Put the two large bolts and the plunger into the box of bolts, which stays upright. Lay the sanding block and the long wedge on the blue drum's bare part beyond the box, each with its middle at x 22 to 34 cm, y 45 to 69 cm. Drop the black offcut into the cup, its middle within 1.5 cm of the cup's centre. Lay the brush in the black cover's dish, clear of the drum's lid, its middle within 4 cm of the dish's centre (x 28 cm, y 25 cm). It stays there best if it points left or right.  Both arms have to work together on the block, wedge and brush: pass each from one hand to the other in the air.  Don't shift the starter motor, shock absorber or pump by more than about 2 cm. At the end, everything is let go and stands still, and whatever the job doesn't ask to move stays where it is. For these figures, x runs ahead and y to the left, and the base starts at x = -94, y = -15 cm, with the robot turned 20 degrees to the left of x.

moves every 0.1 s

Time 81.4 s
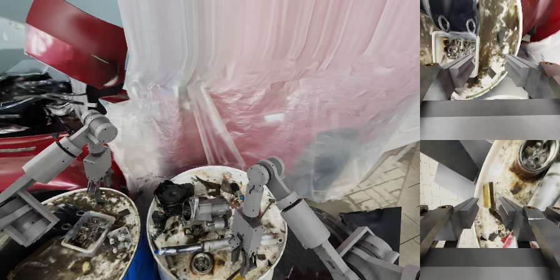C535 R518683320490597478454515588036e574631293 L384662385477597503519502598053e365607327 E500536

hold
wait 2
R500507500e502503497
R501519500e506506493
R502521500e507506493
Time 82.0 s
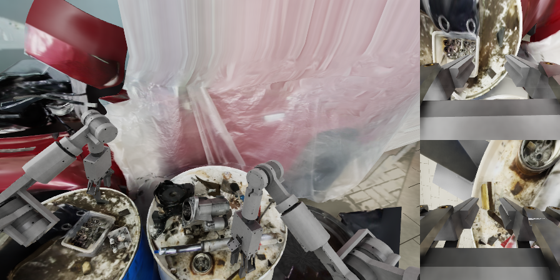C535 R517687320490597478455515588036e575631292 L384662385477597503519502598053e365607327 E500536

R501511499e504504496
R501503500
hold
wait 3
R500504499
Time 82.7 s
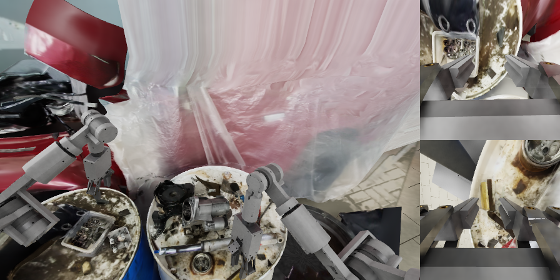C535 R517690320490597478455515588036e576632291 L384662385477597503519502598053e365607327 E500536

R499509499
R500509499501500501500
R500507499
R500506499e506501504
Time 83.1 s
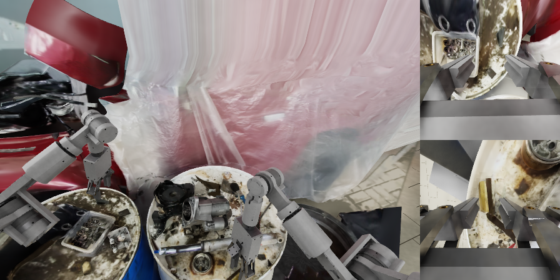C535 R517693319489597479455514588036e577633290 L384662385477597503519502598053e365607327 E500536

R500504500e506499506
R501503501
R500503501
R500502500
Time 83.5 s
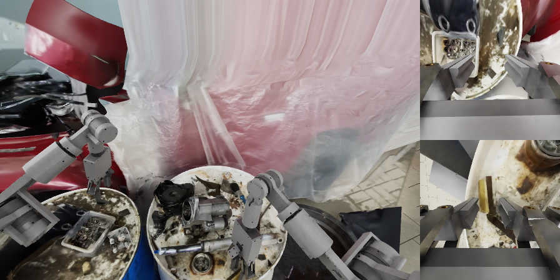C535 R518695319489597479455514588036e579634290 L384662385477597503519502598053e365607327 E500536

hold
R500501500500500500464
R500500500500500500464
R500500500500500500475
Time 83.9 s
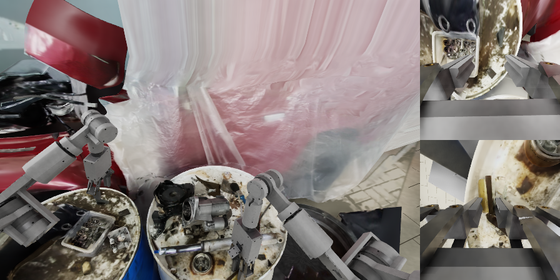C535 R517695319489597479455514588022e579634291 L384662385477597503519502598053e365607327 E500536

R500500500500500500479
R500500500500500500479
R500500500500500500479
R500491502
R500481504
R498474506500503500490
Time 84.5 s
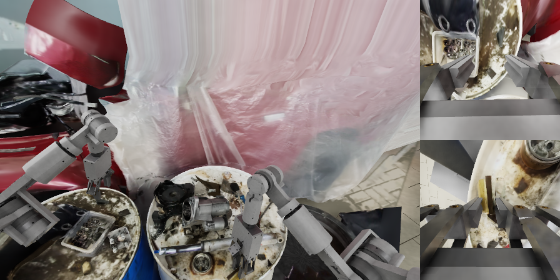C535 R518691320490597478455515588022e578633292 L384662385477597503519502598053e365607327 E500536

R496471507500507501490e499492513
R492473509500512503490e500495510
R490475510501515503490
R490475509501516503490
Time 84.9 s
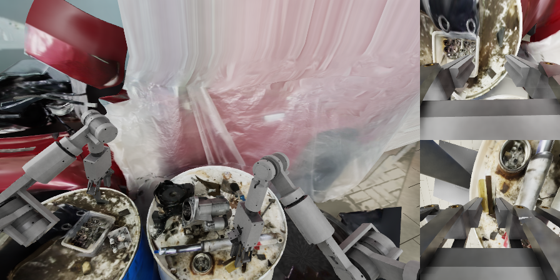C535 R515678324482597482474513596021e577630296 L384662385477597503519502598053e365607327 E500536

R490475509500517504490
R490475510500517504490
R490475510501516503490e497496505
R490475509501516503490e497495506
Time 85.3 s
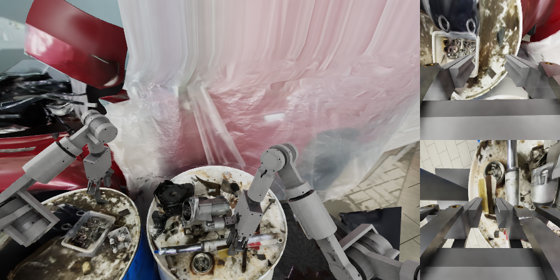C535 R510668328474596487497512599021e574629296 L384662385477597503519502598053e365607327 E500536

R489474509500516504490
R490475509500516504490
R490475509501516503490
R489475509501516503490
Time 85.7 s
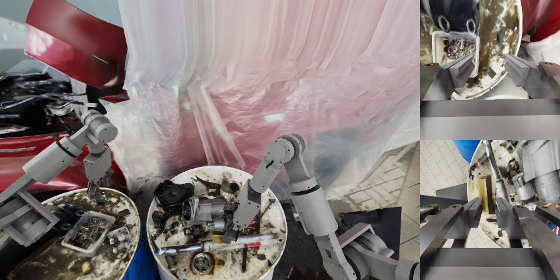C535 R506656333467594497524512596021e570626297 L384662385477597503519502598053e365607327 E500536

R489475509501516504490e495493508
R490475510500517504490e498492510
R491475511501516503490
R491475509501515503490
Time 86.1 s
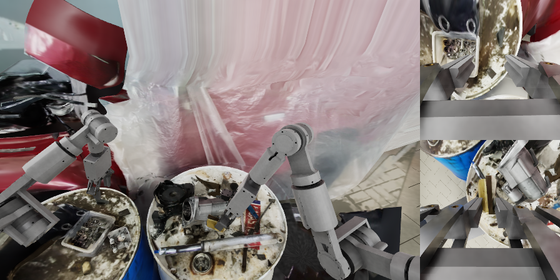C535 R502645338462592507548513587021e567623299 L384662385477597503519502598053e365607327 E500536

R490476508500515503490
R492482507500512502490e497492510
R495487504501508502490e503494512
R498494503501503501490
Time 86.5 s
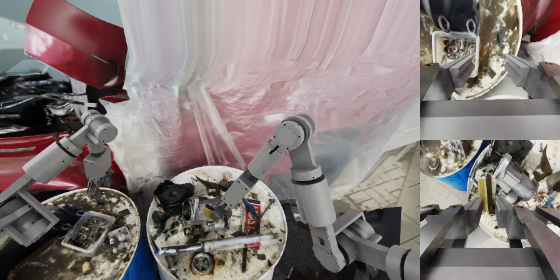C535 R499638340461591513561515578021e564620302 L384662385477597503519502598053e365607327 E500536

hold
hold
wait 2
L540491501499504494500e519495509
L626464495496512482500e562481525
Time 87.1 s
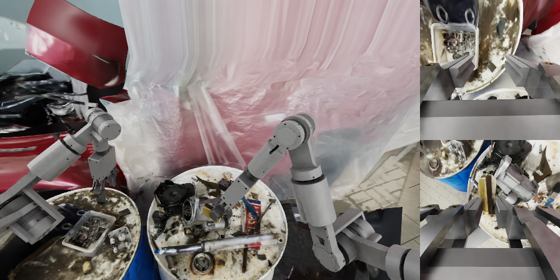C535 R499638340461591513561515578021e564620302 L390661384480598502521503598053e368606328 E500536

L599469495497510486500e549484520
L607456483497514487500e557476518
L613450473496515487500e562471516
L560470485499509493500e534483508
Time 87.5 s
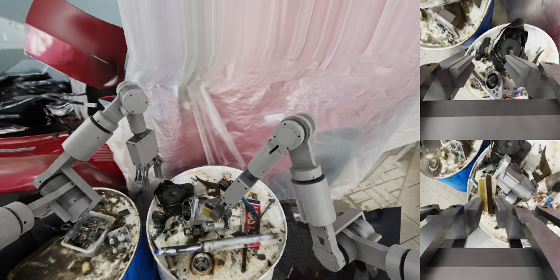C535 R499638340461591513561515578021e564620302 L444641375504600498543501590053e395595337 E500536

L510494497
hold
hold
hold
L532495489498505497500e516495500
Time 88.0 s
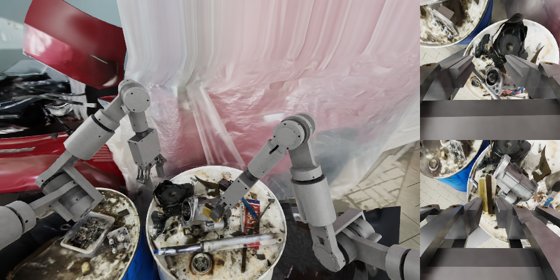C535 R499638340461591513561515578021e564620302 L447640374505600496544501590053e399594336 E500536

L601481456495516490500e551483499
L642468423493524486500e574475493
L610472428494520489500e560479490
L545487467497508495500e525491495
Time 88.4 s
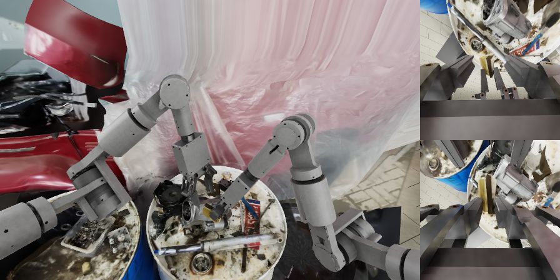C535 R499638340461591513561515578021e564620302 L490630349517597486566500575053e420586334 E500536

L507498494
hold
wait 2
R501494501497501501490
R501489502495502503490
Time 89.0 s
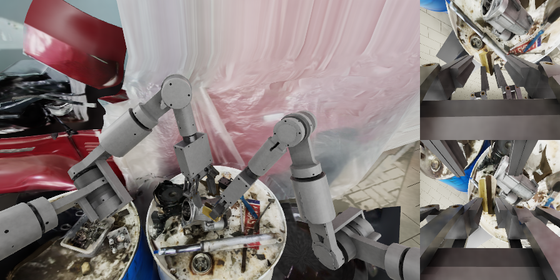C535 R499636340460591511561517577021e564619303 L491629347518597484566500575053e421586334 E500536

R499486503496501503490
R498485503e502488516
R497485502e503488517
R498486503
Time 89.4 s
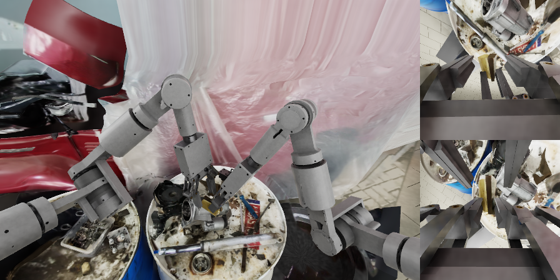C535 R498630342458590509561521576021e564615308 L491629347518597484566500575053e421586334 E500536

R499492502
R499498500
hold
hold
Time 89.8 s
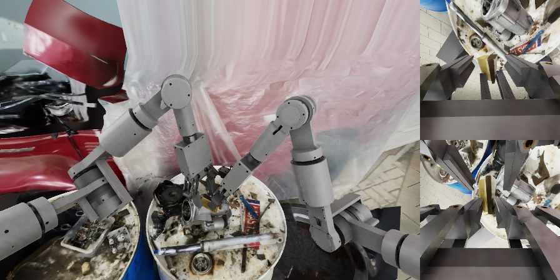C535 R498629342458590509561520577021e564613309 L491629347518597484566500575053e421586334 E500536

L500500500501500500460
L500500500501500500460
L500500500500500500460
L500500500500500500473
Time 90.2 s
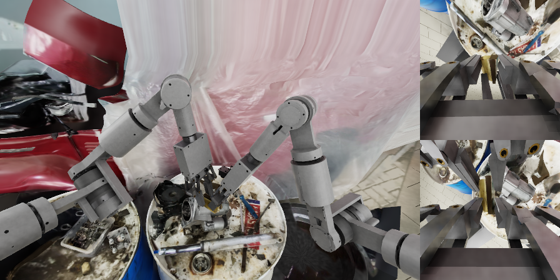C535 R498629342458590509562521576020e564613309 L491629347518597485566500575028e421586334 E500536

L500500500500500500473
L500500500500500500473
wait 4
R500500500500500500517
R500500500500500500517
R500500500500500500515
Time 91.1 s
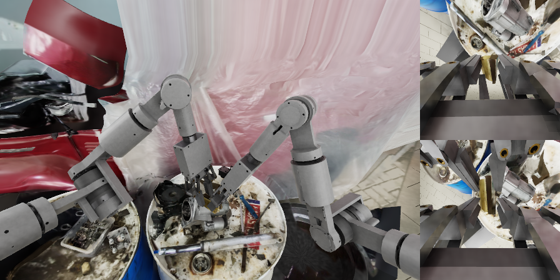C535 R498629342458590509561520576032e564613309 L491629347518597485566500575028e421586334 E500536

R500500500500500500506
hold
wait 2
R504494499
R509487497
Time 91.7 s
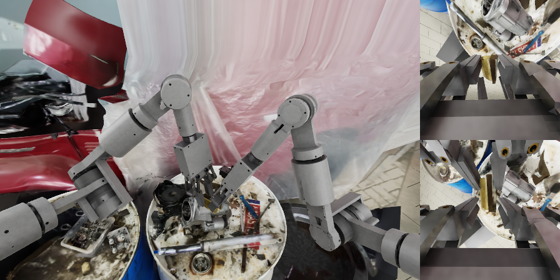C535 R499628341458591509561521576034e564613310 L491629347518597485566500575028e421586334 E500536

R513483494
R516482493
R514486494e510493513
R511491495e512494513
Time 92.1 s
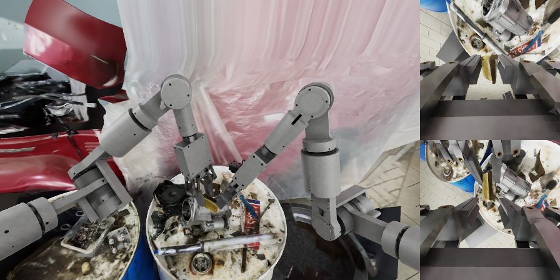C535 R505620338458590509561521576034e565609314 L491629347518597485566500575028e421586334 E500536

R506496498
hold
hold
hold
L495495505500505501490
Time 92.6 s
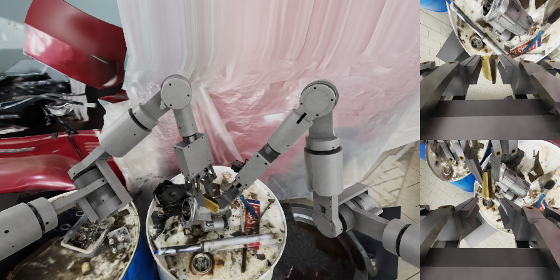C535 R506620338458590509561521576034e567609315 L491629348517597484567500574028e421585334 E500536

L490491510501510501490
L485486514501514501490
L482483516501517502490e493470512
L482481517501517502490e493467512
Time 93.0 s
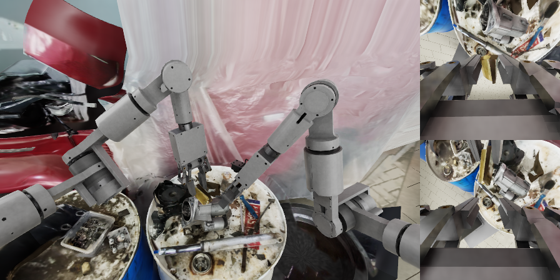C535 R506620338458590509561521576034e567609315 L484624354511598482583501556028e419576338 E500536

L482481518501517502490
L482481518501517502490
L482481517501518501490
L481481518501517501490
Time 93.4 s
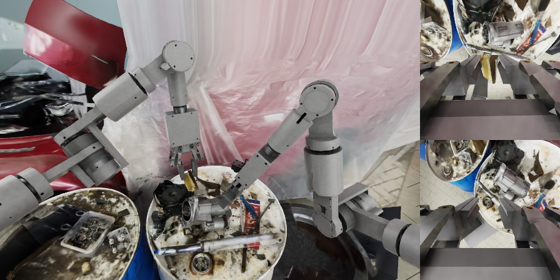C535 R506620338458590509561521576034e567609315 L477616362504598482595502531028e419564340 E500536

L481481518501517502490
L482481517501518502490
L482481517502517502490
L481482518502517502490
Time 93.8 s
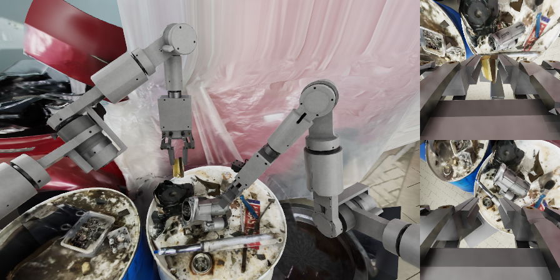C535 R506620338458590509561521576034e567609315 L469608369497599484600504502028e421553340 E500536

L482482518501517502490
L482481518501517502490
L482481518501517502490
L482481517502516502490
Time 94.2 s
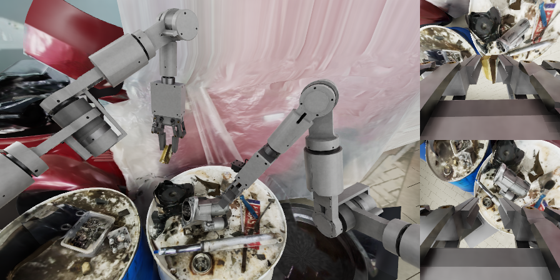C535 R506620338458590509561521576034e567609315 L461600377490599487596507474028e423543339 E500536

L483482516502516501490e503479495
L487487513501512501490
L491490509501508501490
L495495505500504500490
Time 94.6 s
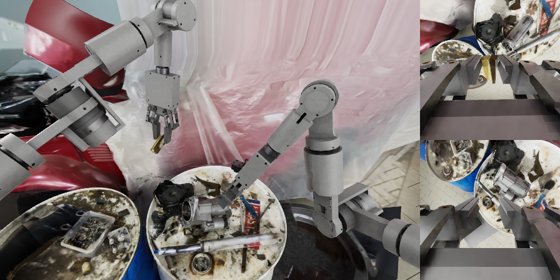C535 R506620338458590509561521576034e567609315 L456595382487599490591508459028e425537337 E500536

L499499501
hold
hold
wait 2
L498504502500501501490e499503501
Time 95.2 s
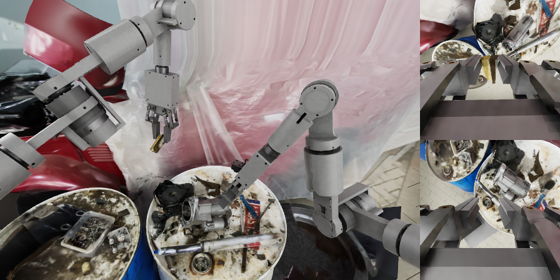C535 R506620338458590509561521576034e567609315 L455595383487599490590508458028e424537337 E500536

L491516508500504501490e495511504
L482533514499507501490e486523510
L472549519498510501490e482533511
L462561521497513502490e477541512
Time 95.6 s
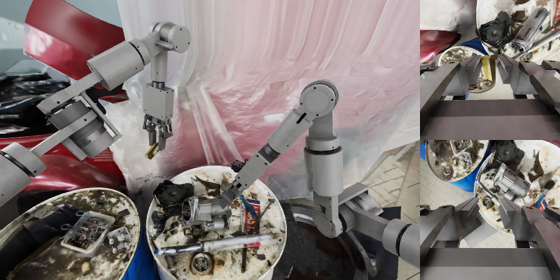C535 R506620338458590509561521576034e567609315 L446611390484598491584509446028e419548340 E500536

L454572519496515503490e473546510
L446579516495517504490e469552507
L440583511495519505490e466555503
L436584504494519506490e462556498
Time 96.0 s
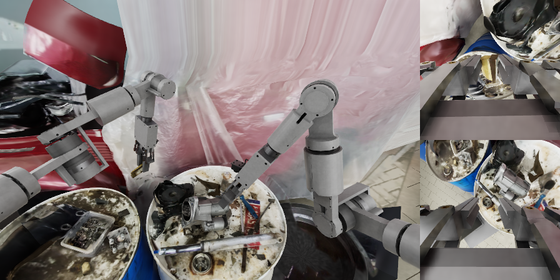C535 R506620338458590509561521576034e567609315 L424644397475596490564509423028e405569343 E500536

L432582498493520506490e462553494
L433576492493520505490e460550490
L437569487493518505490e463545487
L443559485493516505490e469537485
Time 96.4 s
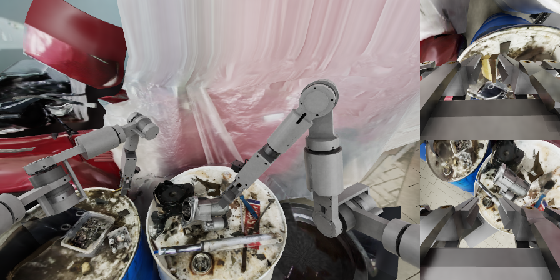C535 R506620338458590509561521576034e567609315 L399672395466593490540505409028e390588340 E500536

L452546485494514504490e474529486
L464533487495511503490e480521489
L479519492497506502490e490511494
L492508497e497504498
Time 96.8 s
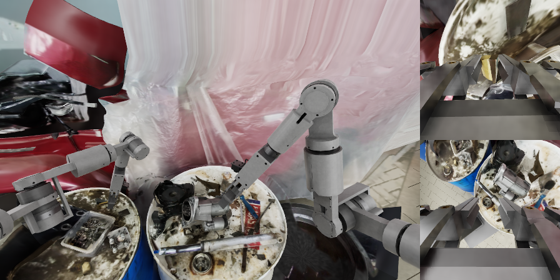C535 R506620338458590509561521576034e567609315 L383688389460591489525499403028e381597335 E500536

L498502500
hold
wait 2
L500505500
L499510500
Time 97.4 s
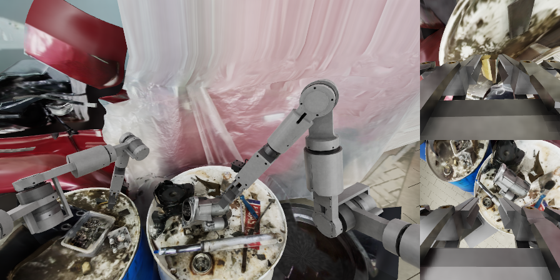C535 R506620338458590509561521576034e567609315 L383688390460591490524500403028e381598335 E500536

L498511500
L499511500
L500509500
L500506500
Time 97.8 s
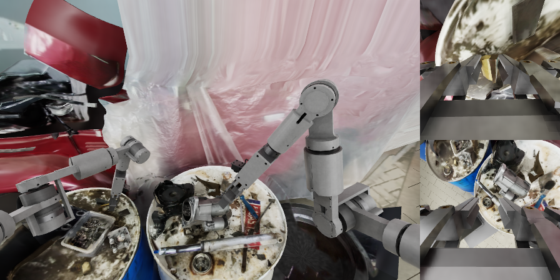C535 R506620338458590509561521576034e567609315 L383693390460591490524500403028e383599334 E500536

L500505500
L500504500
L500502500
hold
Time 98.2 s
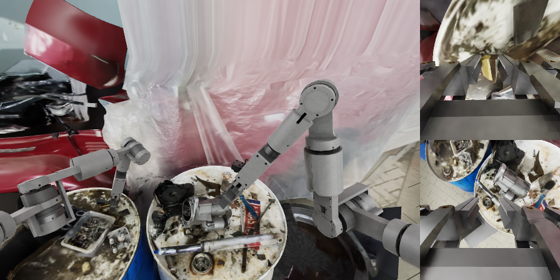C535 R506620338458590509561521576034e567609315 L383694390460591490524500403028e384599334 E500536

L500500500500500501514
L500500500500500501513
L500501500500500500512
L500500500500500500505
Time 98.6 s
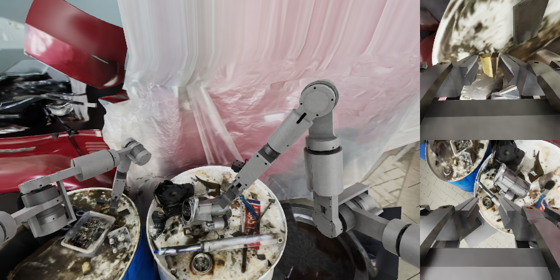C535 R506620338458590509561521576034e567609315 L383694390459591490524500403039e384599334 E500536

hold
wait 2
L500488501
L500476501
L500476501500500500508
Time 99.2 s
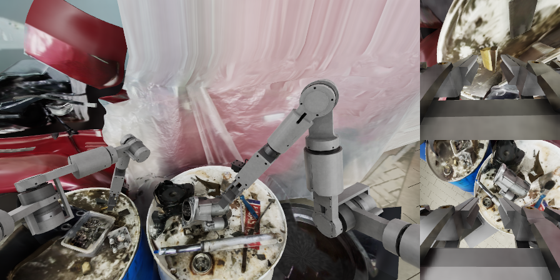C535 R506620338458590509561521576034e567609315 L382688390458590489523499403040e382598335 E500536

L500478501500500500508
L500488500500500500506
L499497500
hold
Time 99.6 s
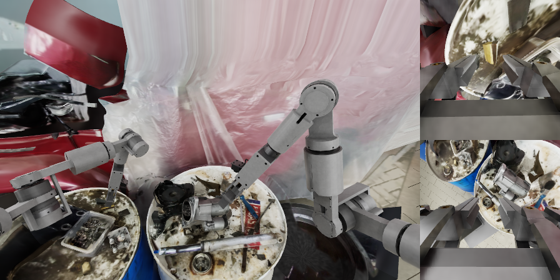C535 R506620338458590509561521576034e567609315 L382684391458590490523500403046e380596336 E500536

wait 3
R500504506499502500500e502501500
R499516523498506499500e507503501
R500533544497511497500e514506503
R508552561496516494500e519508503
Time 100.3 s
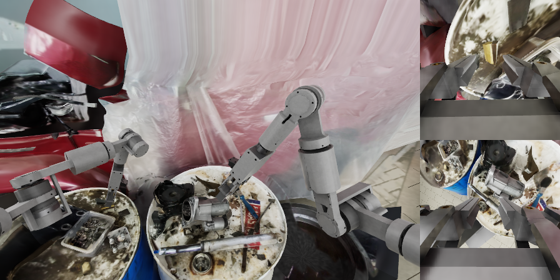C535 R506626348460591510568522570034e570610316 L382684391458590490523500403046e380596336 E500536

R521569572497518491500e523510503
R537580574499518489500e525510502
R551584568500516488500e525511501
R558578555501513487500e523509501
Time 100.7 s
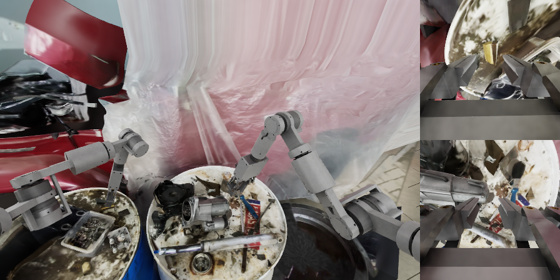C535 R524663381481597516588509547034e581614316 L382684391458590490523500403046e380596336 E500536

R554562539501510489500e518507500
R535537522501506493500e511504500
R513514507500502497500e504501500
R503503501
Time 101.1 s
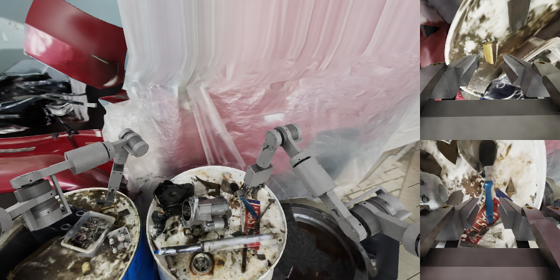C535 R537678389492598517592500540034e585616316 L382684391458590490523500403046e380596336 E500536

hold
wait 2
R499505500
R499511500
R499512500501499500500
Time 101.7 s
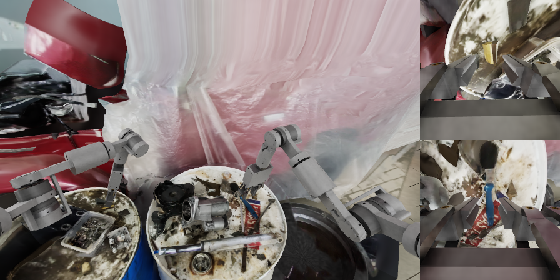C535 R536680390491598518591501540034e585617316 L382684391458590490523500403046e380596336 E500536

R500512500
R500513500
R499513500
R499512500
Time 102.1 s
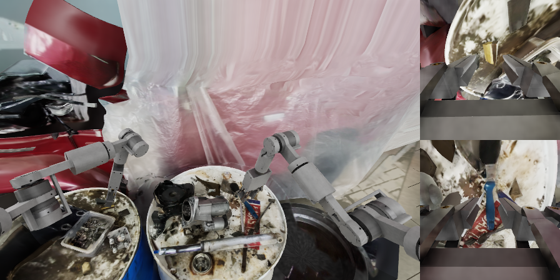C535 R536685390491598519591500541034e586618314 L382684391458590490523500403046e380596336 E500536

R500512500
R500513500
R500513500
R501511500
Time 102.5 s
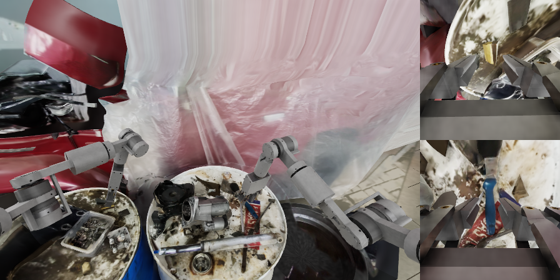C535 R536690390491598519591501541034e586619313 L382684391458590490523500403046e380596336 E500536

R501511500
R500509499
R500506499
R500505500
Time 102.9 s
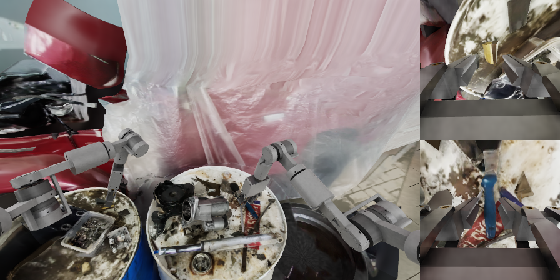C535 R536693390491598519591501541034e586620312 L382684391458590490523500403046e380596336 E500536

R500504500e495502497
R500502500e495501497
hold
R500500500500499500465
